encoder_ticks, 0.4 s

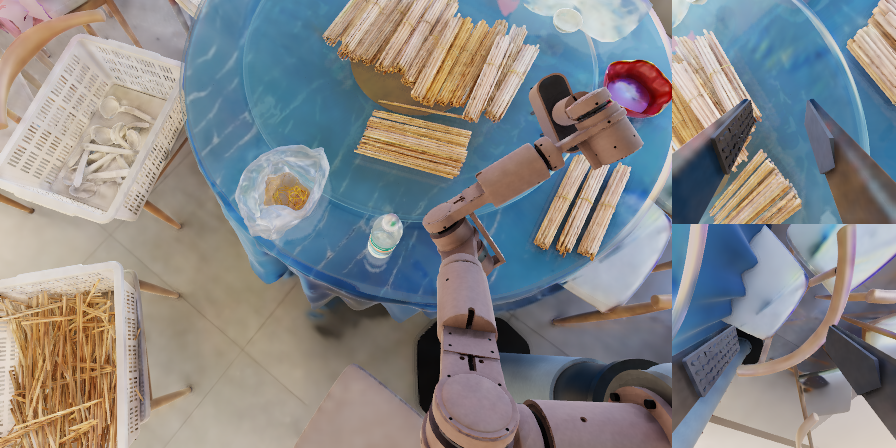R joints -53 64 90 -104 30 138 10, 430 -430 136, 3 -2 -100, -5 -100 2, 82. L joints -135 -100 141 -84 -17 92 9, 598 86 163, 42 -24 -87, -85 -43 -30, 46. Camera 102 525 982, 28 3 -96, 3 -100 -2
1450,2777,3076,867,2387,3623,2161,82,510,909,3657,1097,1851,3092,2152,46

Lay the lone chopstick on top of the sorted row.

1450,2777,3076,867,2387,3623,2161,82,362,992,3646,1312,1685,3046,2489,40
